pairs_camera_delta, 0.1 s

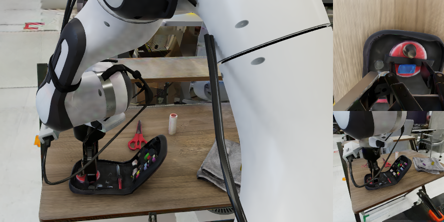R -184 148 1013, -5 84 54, -12 -54 83, 42. Camera 704, 5 -84 -54

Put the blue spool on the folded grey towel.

rotation rx=-0.1 ry=+0.0 rz=+0.1 grip=-40
